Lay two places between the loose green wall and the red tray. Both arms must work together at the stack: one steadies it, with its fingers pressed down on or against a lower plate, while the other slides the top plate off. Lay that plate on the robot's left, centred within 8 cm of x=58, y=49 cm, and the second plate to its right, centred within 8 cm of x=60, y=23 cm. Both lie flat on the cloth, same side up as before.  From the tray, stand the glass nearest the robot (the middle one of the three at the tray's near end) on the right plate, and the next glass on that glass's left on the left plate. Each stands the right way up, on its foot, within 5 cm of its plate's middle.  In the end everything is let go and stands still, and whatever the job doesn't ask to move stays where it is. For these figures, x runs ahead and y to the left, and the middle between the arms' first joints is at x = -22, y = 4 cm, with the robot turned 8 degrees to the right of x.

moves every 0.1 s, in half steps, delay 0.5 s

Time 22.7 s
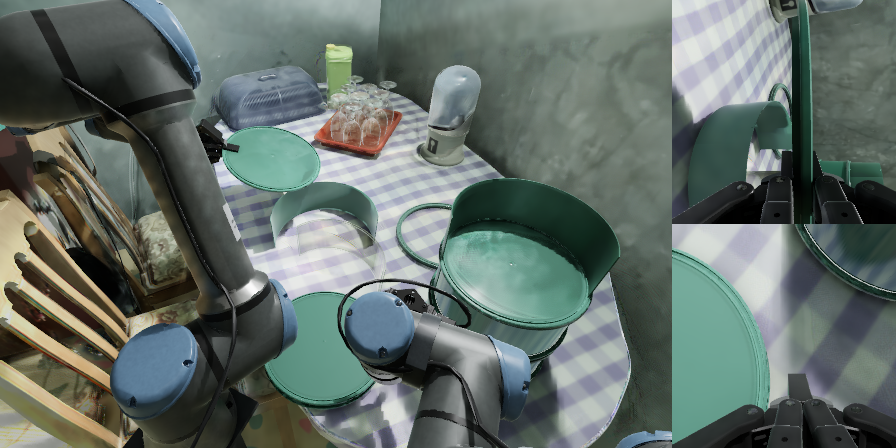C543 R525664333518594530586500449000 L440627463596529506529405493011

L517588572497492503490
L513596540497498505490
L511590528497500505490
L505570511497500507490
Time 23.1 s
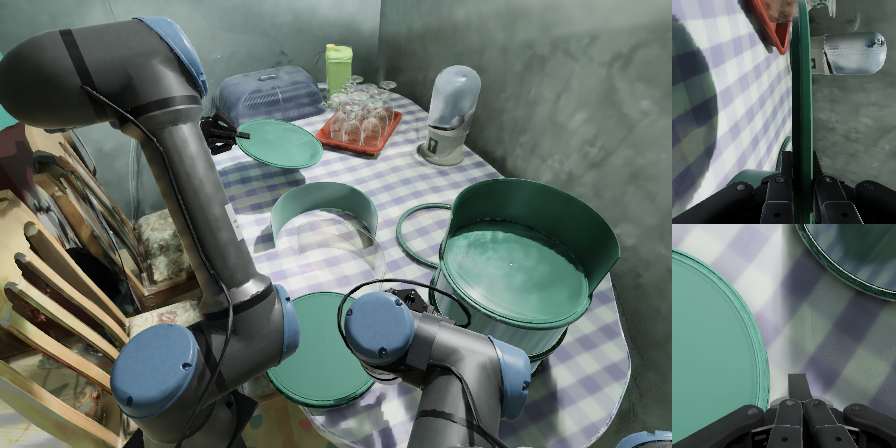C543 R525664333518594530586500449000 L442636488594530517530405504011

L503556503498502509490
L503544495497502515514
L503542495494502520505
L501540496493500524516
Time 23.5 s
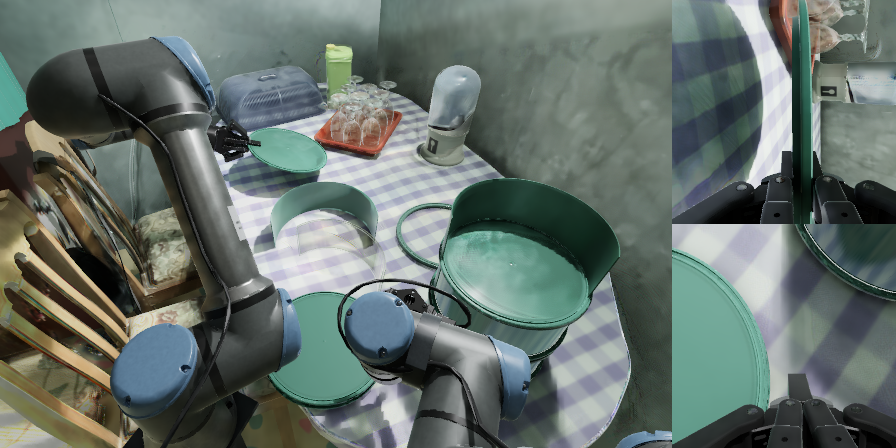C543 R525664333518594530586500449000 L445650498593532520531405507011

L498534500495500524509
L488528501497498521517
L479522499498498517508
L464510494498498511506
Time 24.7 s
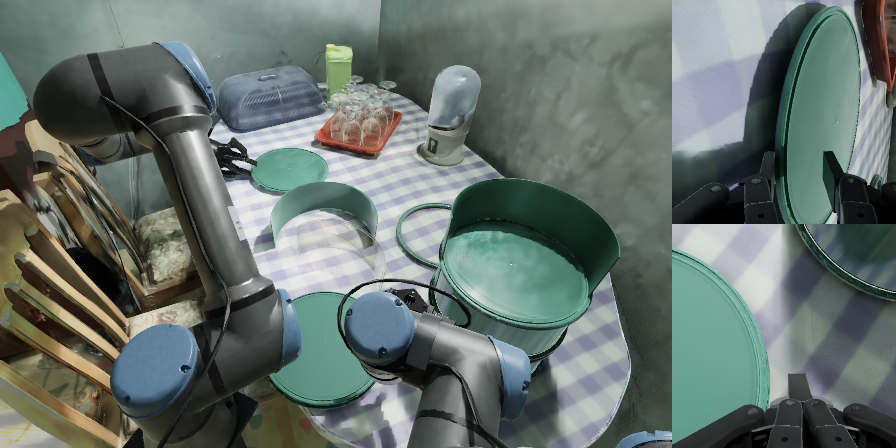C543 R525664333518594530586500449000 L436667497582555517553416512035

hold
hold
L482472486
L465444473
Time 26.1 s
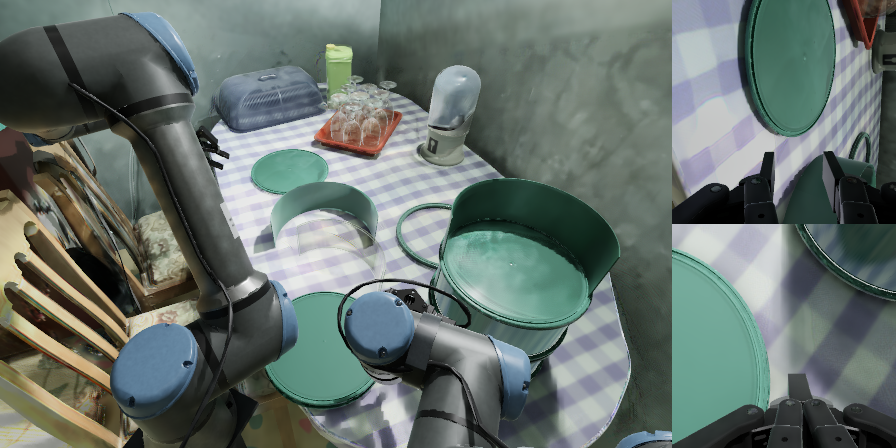C543 R525664333518594530586500449000 L423648475581557512556418508035

L548502360500526500500
L553506365500528498500
L564512368501528498500
L568514369501528498500
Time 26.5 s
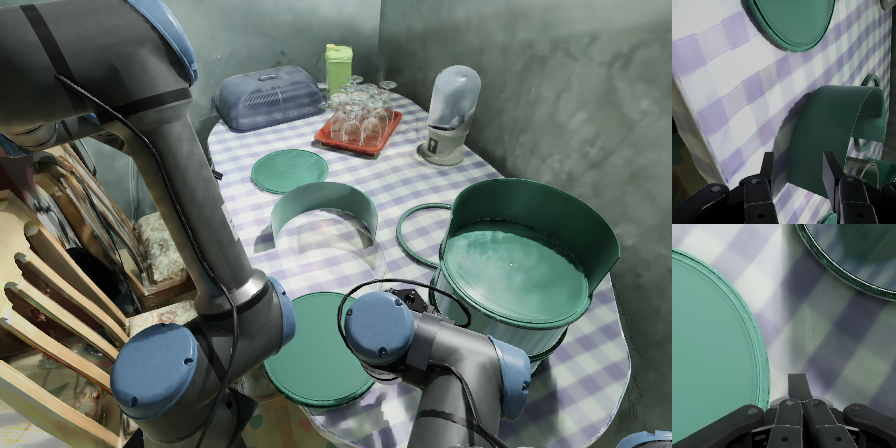C543 R525664333518594530586500449000 L426646444581559498559419500035

L575520372500530500500
L578526375500532500500
L578530375500532500500
L576530376500530498500
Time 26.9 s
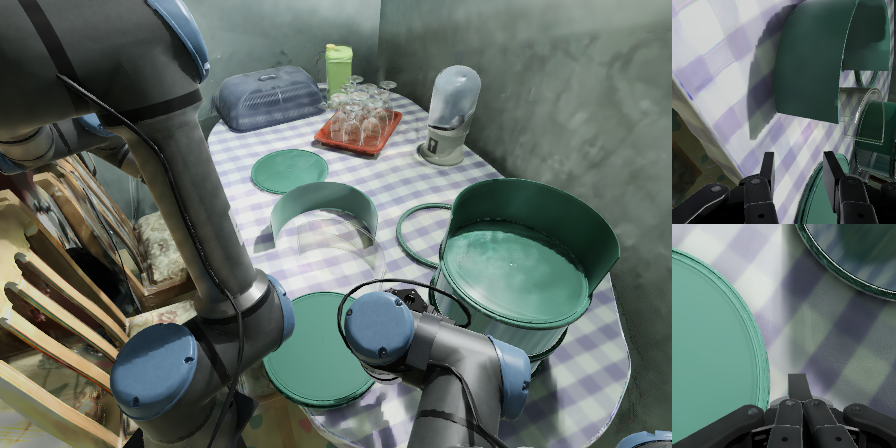C543 R525664333518594530586500449000 L435647419580558485557419490035

L567532382500526500500
L561536391500524498500
L550538415500514500500
L542538433500508500500
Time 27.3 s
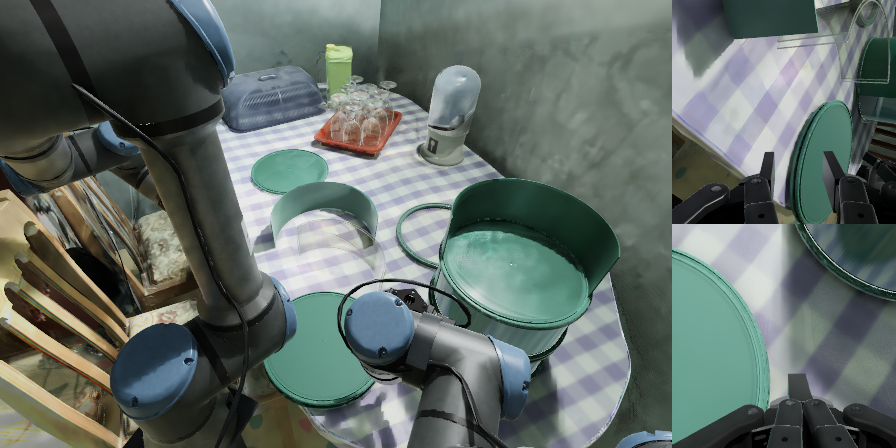C543 R525664333518594530586500449000 L447651398576558471554418480035

L527530459
L518522473
L510510490
L505504495
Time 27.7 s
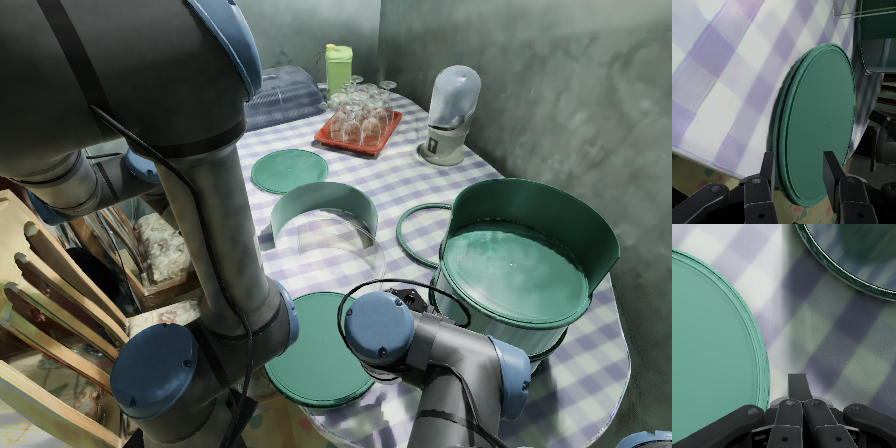C543 R525664333518594530586500449000 L461658375571557458549418471035

hold
hold
hold
R498506500 L503506497
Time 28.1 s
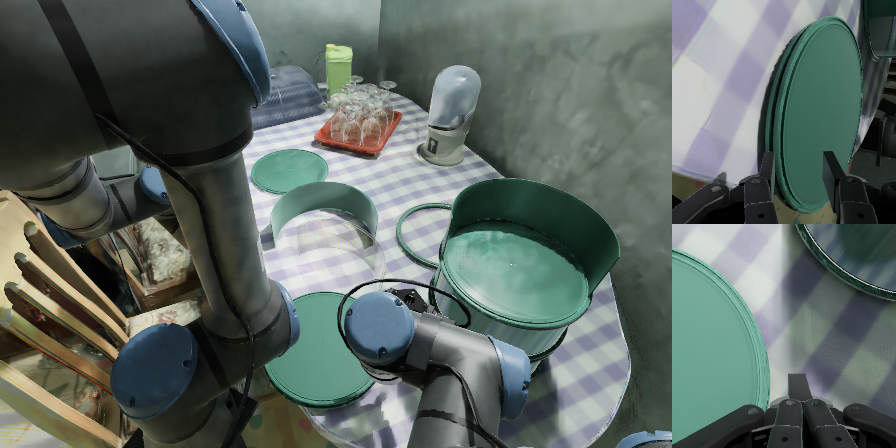C543 R525664333518594530586500449000 L465662369570558458549418471035

R499512502 L507510496
R497522503 L513518493
R499526502 L516522490
R497528503 L518524488
R497528505 L518524490
R497522505 L515516492
R495518505 L513512493
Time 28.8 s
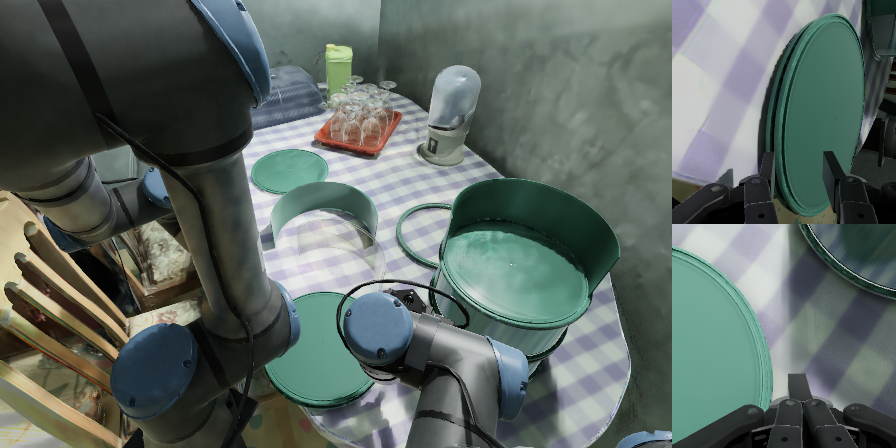C543 R524665334518594530586500449000 L466664369570558458549418470035

R493508506 L509504494
R489504507 L509502494
R488500509 L505500497
R486502509 L505500497
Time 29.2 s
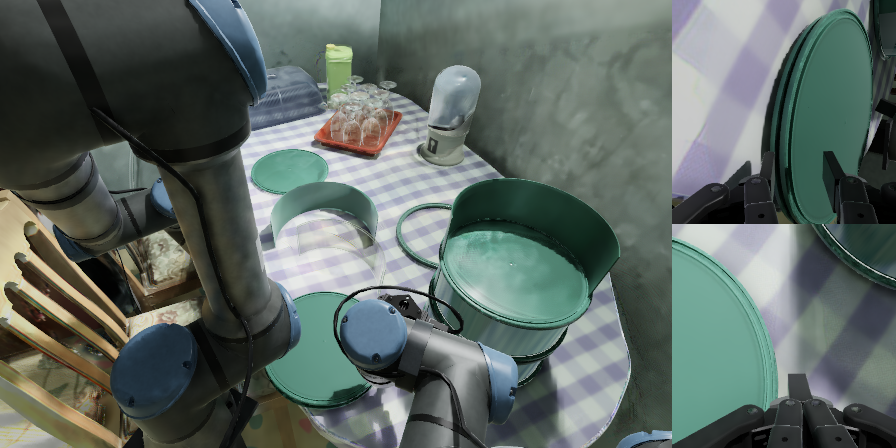C543 R523669334518594530586500449000 L468667367570558458549418470035

R486502509
R483502508
R486502509
R484502510 L502500500
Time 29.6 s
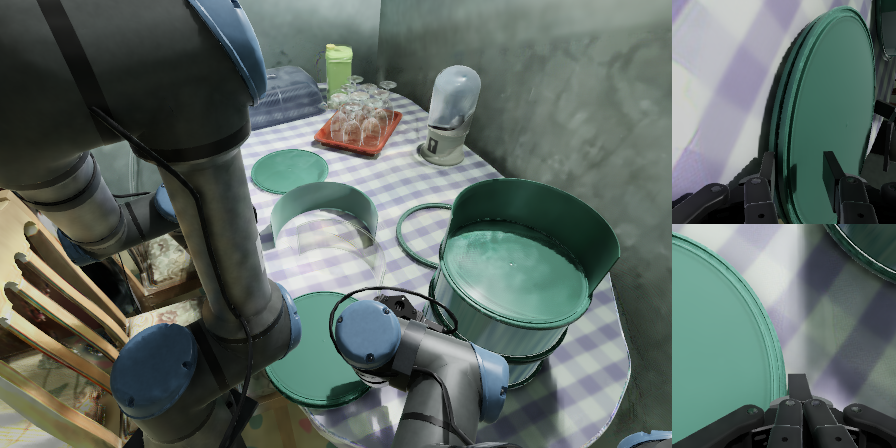C543 R521671336518594530586500449000 L470668366570558458549418470035

R491502506 L502498500497500497500
R493504504 L502498500497500495500
R500506500 L500496500493500487486
R502508500 L498494500492500485486
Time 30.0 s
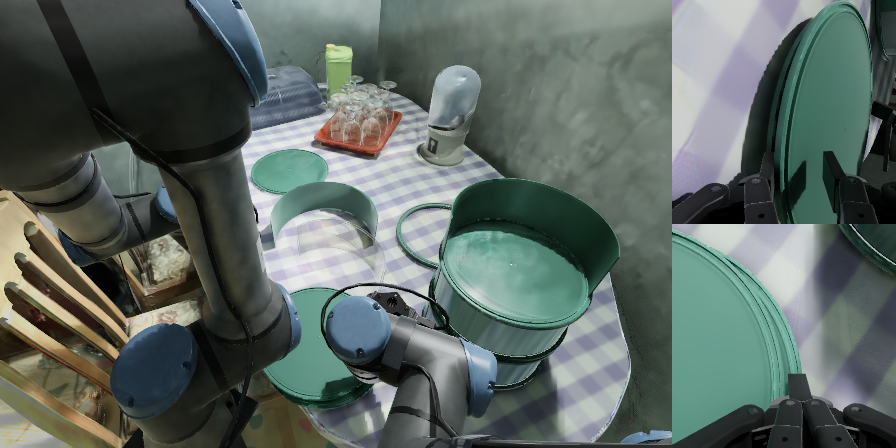C543 R518671337518594530586500449000 L471668366570558458549418470035

R503506497 L497492503490500482475
R503508497 L495492503490500484486
R503506497 L491490506490500482481
R501504498 L487486507490500482483
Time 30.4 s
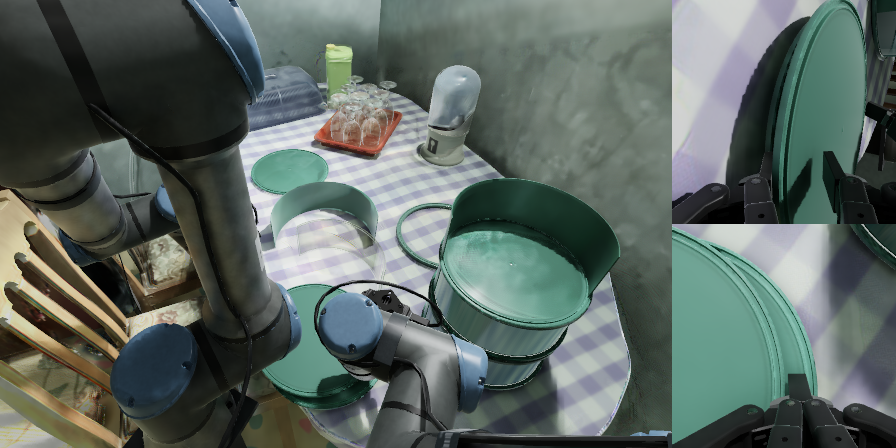C543 R517671338518594530586500449000 L471668366572555457547416472034

L483482508489500480483
L481480508489500480484
L477478516491500479485
L472476521495500479486
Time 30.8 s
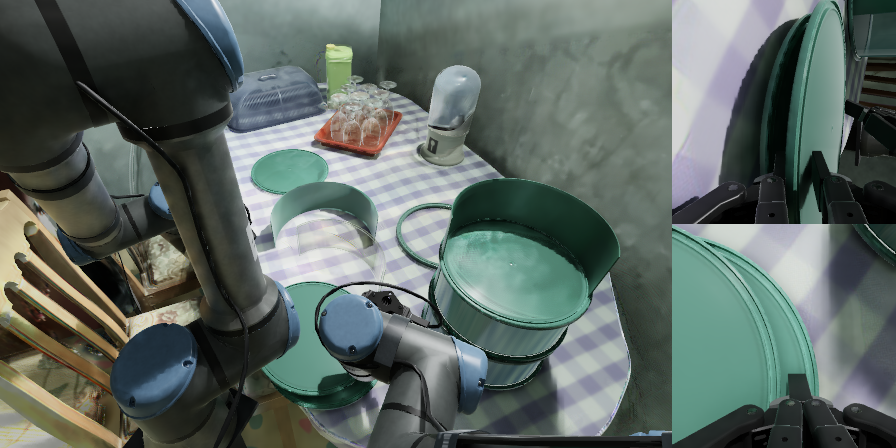C543 R517672338518594530586500449000 L470666366577543453537410478018

L468472532501500477488
L465472537507498476488
R506488499 L462470550515498474489
R509476496 L459470555520496473490
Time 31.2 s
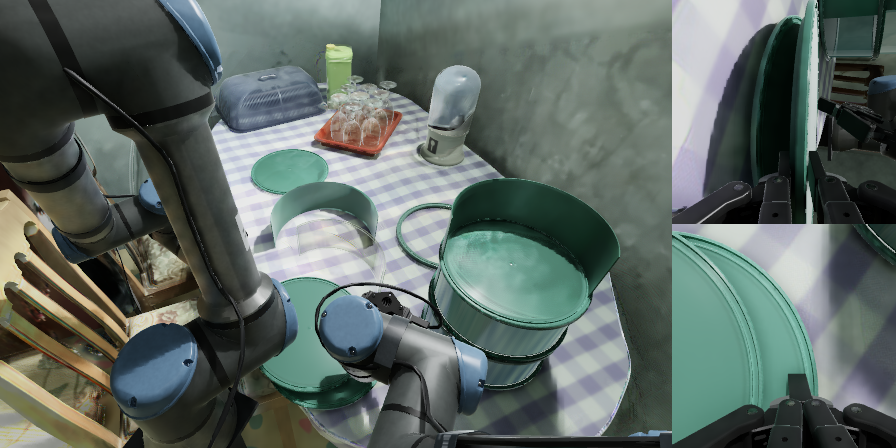C543 R517672338518594530586500449000 L467663368582529451525404485013

R525470486 L459468561524498472490
R538474477 L458470559524496472490
R538482477 L468478546518498479490
R527486483 L477484532513498487490
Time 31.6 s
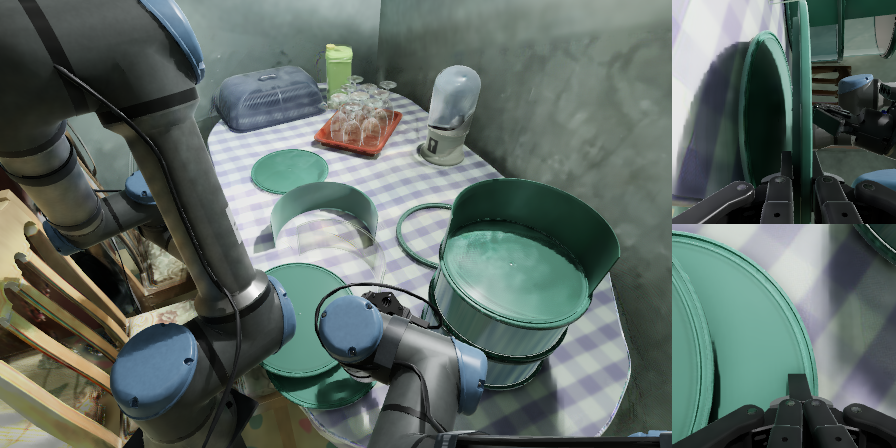C543 R518672338518594530586500449000 L462658373585519452513402483011

R513494493 L491492512505500495490
R503496497 L497496505
hold
hold
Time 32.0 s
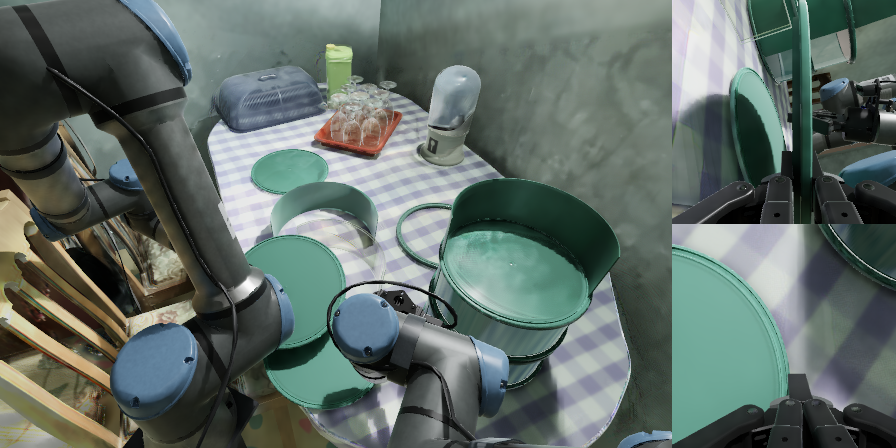C543 R523667335518594530586499449000 L454652385589510456495405468011

hold
R504464499 L492482527499492504490
R508428498 L485462553498484509490
R514380497 L475430586499474515490
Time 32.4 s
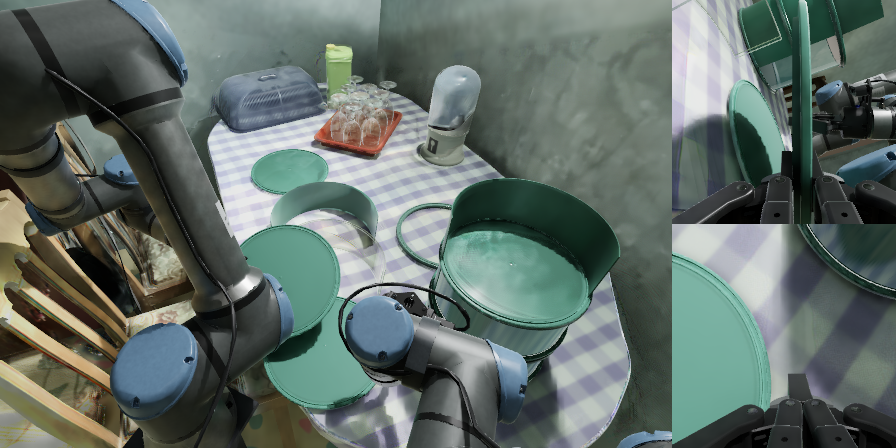C543 R525667334518594530586499449000 L452651386590509456493406466011

R516362496 L471414597498470517490
R517346494 L473406607498468517490
R517346494 L481410605496468517490
R521346495 L498424607494472518490
R524348497 L509436611490472521490
R536354498500500502514 L531454618488476519490
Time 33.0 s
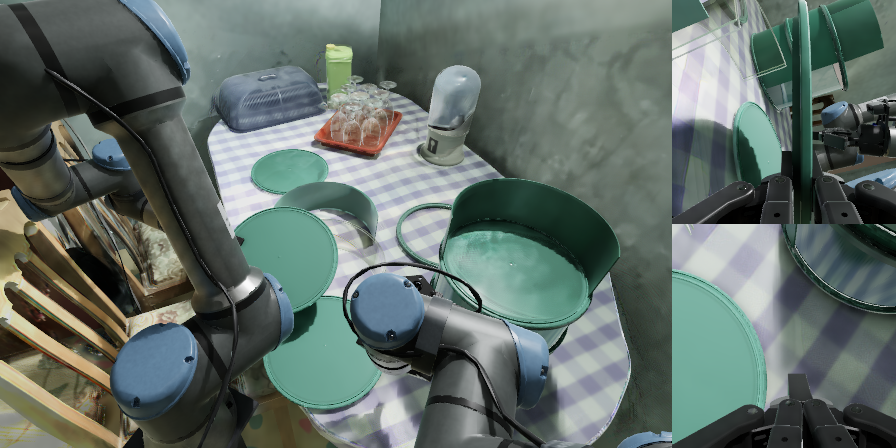C543 R527652333519594529586499449000 L450643397593514466502406467011

R547358497500500502512 L545464623486476518490
R567368499500500502530 L564474625487478513490
R582374500500500500519 L572480625486478511490
R601394493500498500536 L579492621488480509490
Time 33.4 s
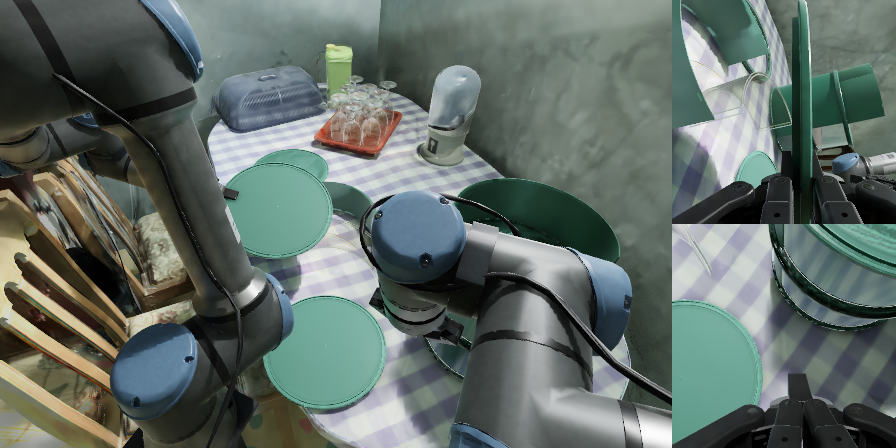C543 R531621332518594529586499449000 L448627419596525486520406473011

R609410485500496500524 L580500617490480509490
R625438471502494500535 L584514608491480506490
R634454465504492499524 L585522603493482504490
R638470458504490499530 L591534592494484501490
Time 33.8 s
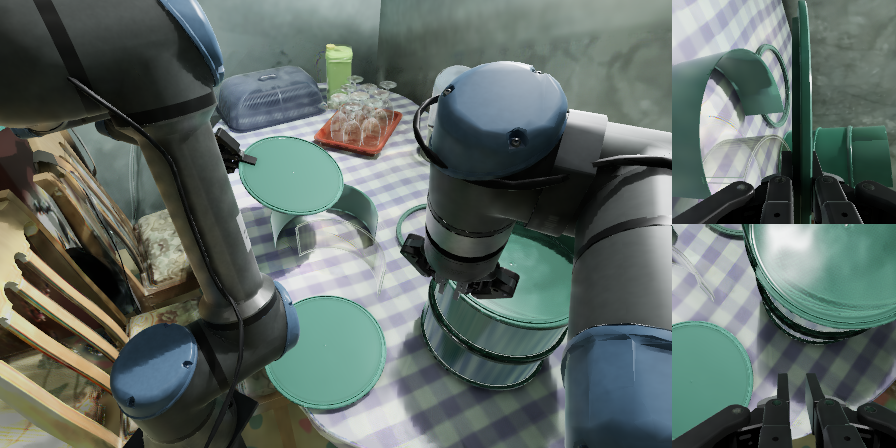C543 R542597332518594530586500449026 L458621441594533498533407485011

R636474458503490497518 L593540583496484499490
R603482466501494498519 L601538565495486497490
R571488477501496498507 L605534554494488493490
R531496491502498500505 L610524534496492491490
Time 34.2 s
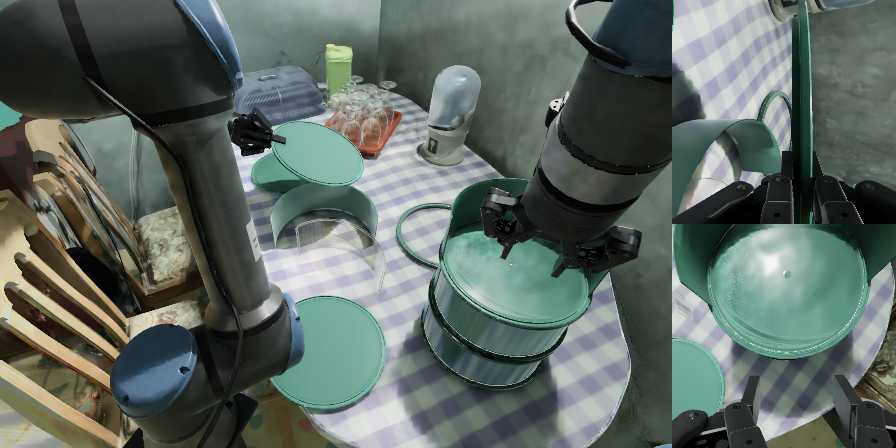C543 R564583327517594531587500452064 L473623462592538507538408496011

R513498495 L610522522497492486490
L592536509498496490490
L575554505496498493490
L546582504
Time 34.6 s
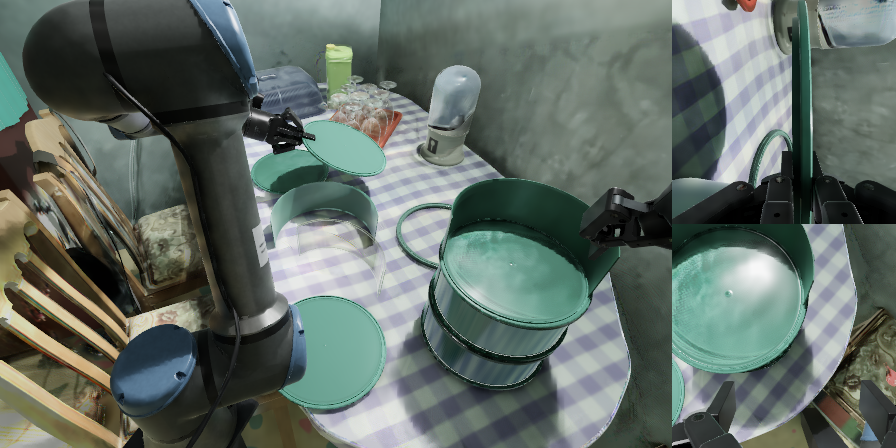C543 R583579321517593533590500456087 L491630475592537514537407502011

L531600503499500502490
L513596503
L511582502499500506490
L504560501498500509490
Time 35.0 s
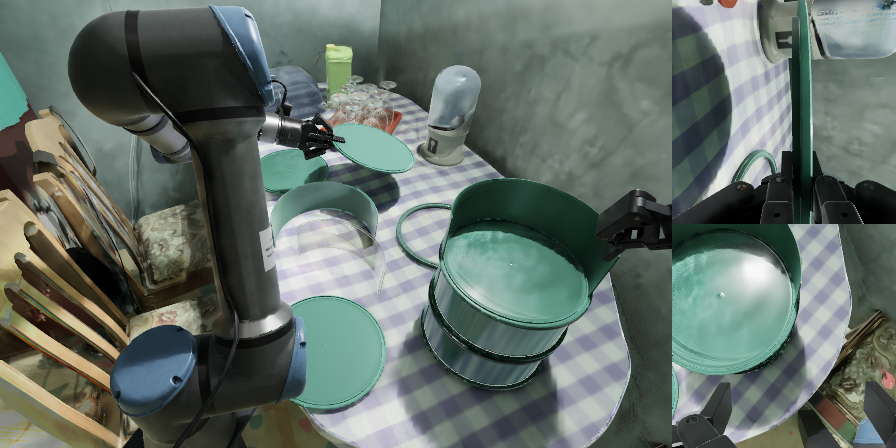C543 R585579320517593534590500456087 L508636479594531517531405505011

L504550499497500513490
L500538500496500517514
L500538500497500521507
L498538500495500524518
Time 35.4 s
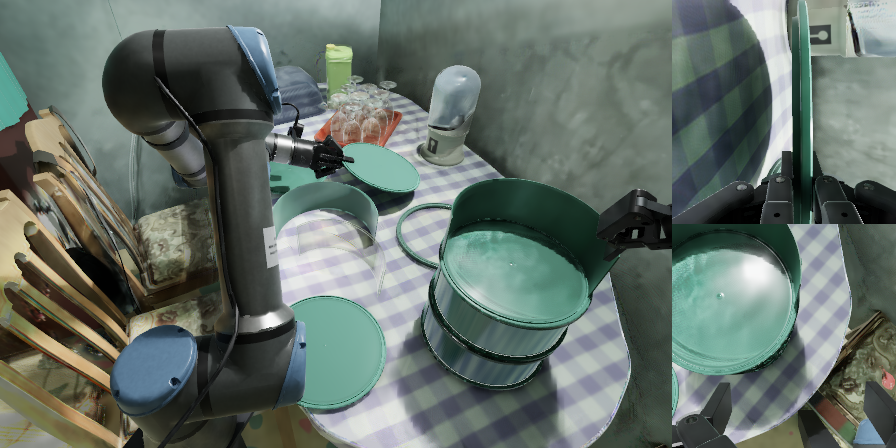C543 R585579320517593534590500456087 L512653479593533517532405505011

L496532501497500523510
L486522501498500519517
L477516499499500515506
L462506496500500508505
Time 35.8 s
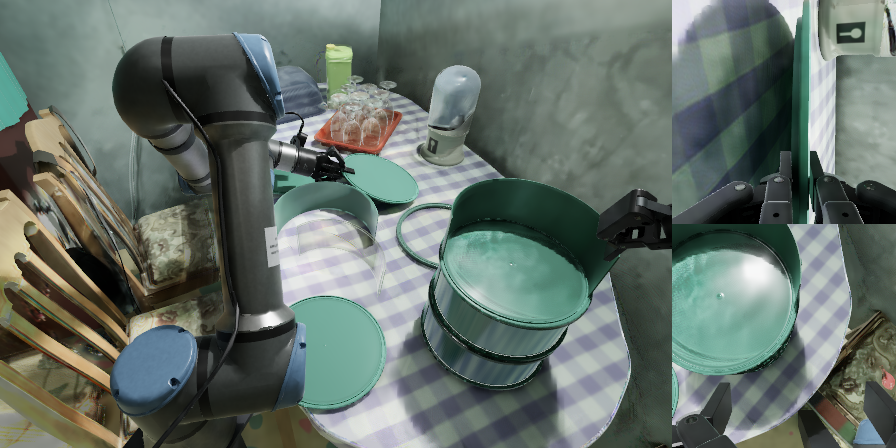C543 R585579320517593534590500456087 L513661479589542515542409508019

L454502494
L453490492
L459482493
L472478496
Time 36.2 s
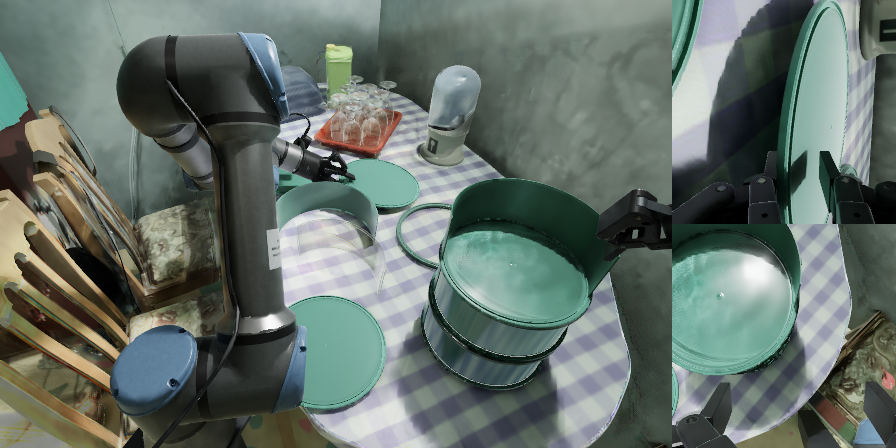C543 R585579320517593534590500456087 L511667478584553514552415510033

L481480498
L494486499
L496492501
hold
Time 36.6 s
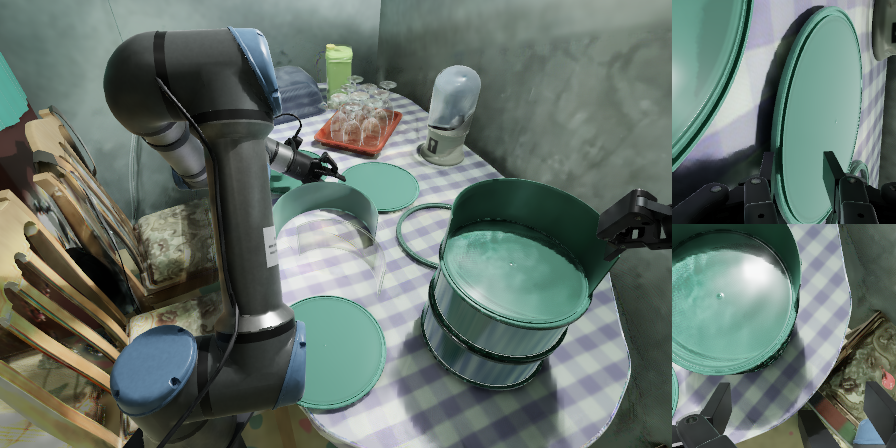C543 R585579320517593534590500456087 L503666477582555514554416510035

hold
L499484502
L497468505
L499448506500500498500
